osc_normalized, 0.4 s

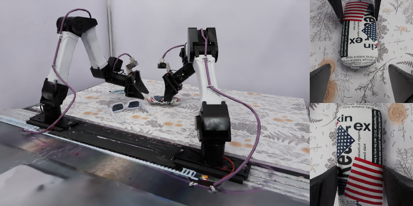R 405 16 36, -25 72 -65, 96 25 -10, 61. L 377 119 46, 25 -95 -20, -97 -26 -1, 80. Camera -578 -427 383, 84 43 -33, 46 -89 0

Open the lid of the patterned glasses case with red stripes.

[0.000, 0.000, 0.000, 0.000, 0.000, 0.000, 0.52, 0.018, -0.069, -0.050, 0.003, -0.003, 0.029, -0.84]
